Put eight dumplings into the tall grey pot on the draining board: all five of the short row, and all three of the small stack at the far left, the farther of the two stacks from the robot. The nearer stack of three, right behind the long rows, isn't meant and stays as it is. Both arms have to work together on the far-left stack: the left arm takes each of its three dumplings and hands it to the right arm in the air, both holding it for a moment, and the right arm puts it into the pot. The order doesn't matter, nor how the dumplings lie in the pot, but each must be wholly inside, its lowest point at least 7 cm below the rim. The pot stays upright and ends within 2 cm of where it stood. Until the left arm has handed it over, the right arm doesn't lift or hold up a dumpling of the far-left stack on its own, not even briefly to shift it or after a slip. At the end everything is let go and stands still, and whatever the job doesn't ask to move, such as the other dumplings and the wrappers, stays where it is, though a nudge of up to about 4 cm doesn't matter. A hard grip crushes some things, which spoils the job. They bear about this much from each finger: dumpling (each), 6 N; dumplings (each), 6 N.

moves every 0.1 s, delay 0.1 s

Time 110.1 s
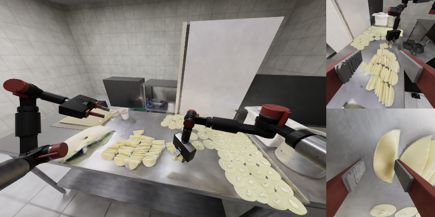C529 R528644341498600505451494587049e597558319 L421568362589544511512499401060e372586309 E500530

R504498494
R502496498
R499497503
R496498508
R497499505
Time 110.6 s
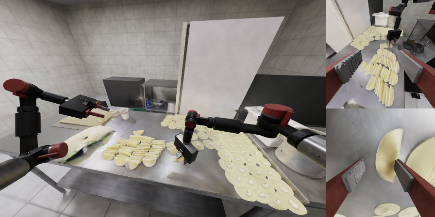C529 R530644340499600504450496587049e599558319 L421568362589544511512499401060e372586309 E500530

hold
hold
hold
R498502501
R496503502
R496504502499500500494
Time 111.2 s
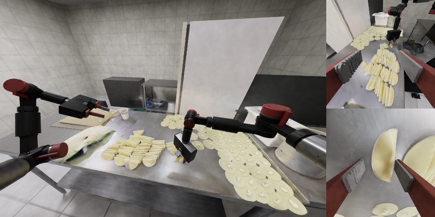C529 R529644341499600504450496587049e597558319 L421568362589544511512499401060e372586309 E500530

R496504502499500500494
R497503501
R499502500
R500501500500500500491
R500501500500500500491
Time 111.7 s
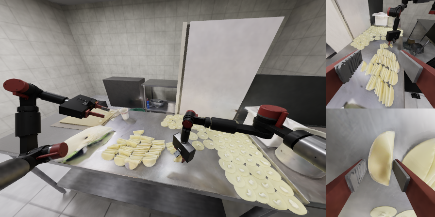C529 R528645341499600503450497586042e595559319 L421568362589544510512499401060e372586309 E500530

R499501500500500500495
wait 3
R500499500
hold
R499499501
R500498501
R500497500
R500496499
R500497500
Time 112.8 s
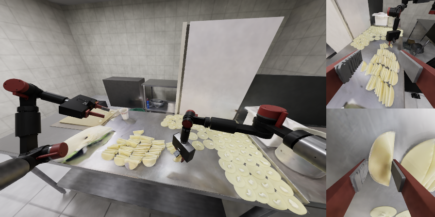C529 R527645341499600503450497586037e595559319 L421568362589544511512499401060e372586309 E500530

hold
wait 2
R501489500
R501478500
R507465500
R515456500500501500500
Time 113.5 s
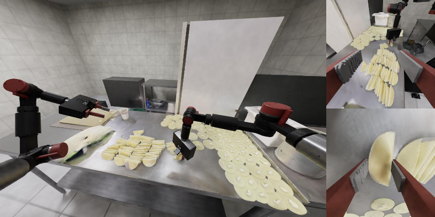C529 R529636341499600503450497586037e600554318 L421568362589544511512499401060e372586308 E500530

R539457500501515501500
R560462499502528503500
R576468499503532503500
R583471499503533503500
R586473499502533504500
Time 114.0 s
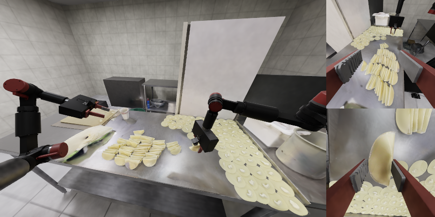C529 R560617341497600508494492600037e627542308 L421568362589544511512499401060e372586309 E500530

R586474498502533504500
R586473498503534503500
R586473497503534503500
R585473497503533504500
R585474497502533504500
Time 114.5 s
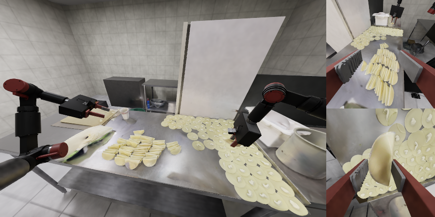C529 R601604340497599514549489587037e655538284 L421568362589544510512499401060e372586309 E500530

R586474497502534504500
R584474497503533504500e519501457
R586475497503534504500
R586477497503535504500
R587482496502535503500
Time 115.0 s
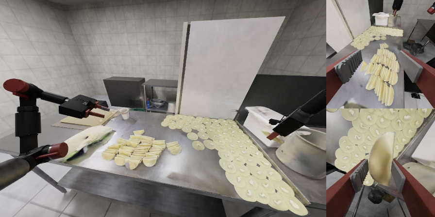C529 R646591338500598519591492540037e667539262 L421568362589544510512499401060e372586309 E500530

R587486496502534503500
R587492497503534504500
R586496497503534504500
R577503497502533504500
R566508498502532503500
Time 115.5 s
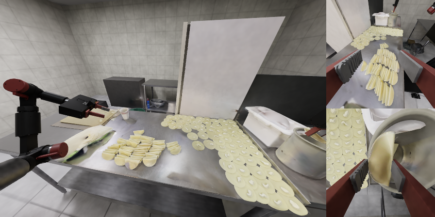C529 R693586336507598521597498476037e668540258 L421568362589544510512499401060e372586309 E500530

R542527499498518503500
R521544500495504503500
R508545501496500502500
R503541502497500501500
R501538503
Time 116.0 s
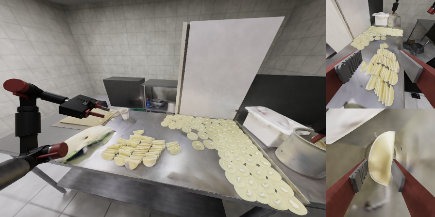C529 R709603336507599515590500456037e666542266 L421568362589544510512499401060e372586309 E500530

R502538503
R502539502499500501500
R502542502
R501543502
R501543501
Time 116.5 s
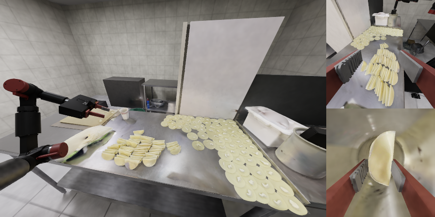C529 R710624338506599514590501456037e667549268 L421568362589544510512499401060e372586309 E500530

R501532500
R500521500
R500510500
R500503499
hold
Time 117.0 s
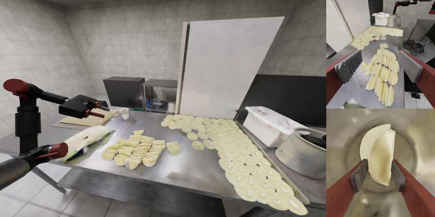C529 R710636338506599514590501456037e667554269 L421568362589544510512499401060e372586309 E500530

hold
R500500500500500500519
R500500500500500500519
R500500500500500500511
hold
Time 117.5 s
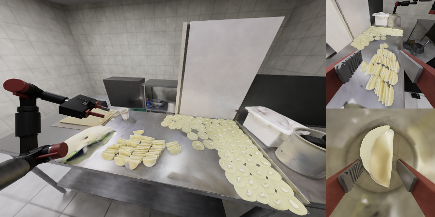C529 R710636338506599514590501456056e667553269 L421568362589544510512499401060e372586309 E500530

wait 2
R500489500
R500479499
R499459498
R498443497
R498435497501500499500
